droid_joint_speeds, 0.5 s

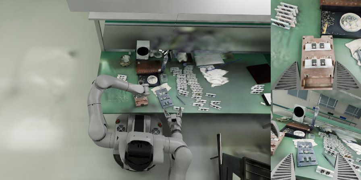R joints -154 7 5 -166 -20 -23 17, 365 -262 179, 93 -1 -37, 11 -95 30, 119. L joints -22 18 124 -110 -173 -19 62, 521 14 79, 36 9 -93, 24 -97 0, 103. Camera -188 24 1378, 51 2 -86, 8 -100 2

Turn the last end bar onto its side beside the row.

[0.00, 0.00, 0.00, 0.00, 0.00, 0.00, 0.00, 0.01, -0.15, 0.32, 0.35, -0.29, 0.43, 0.00, -0.24, 0.12]
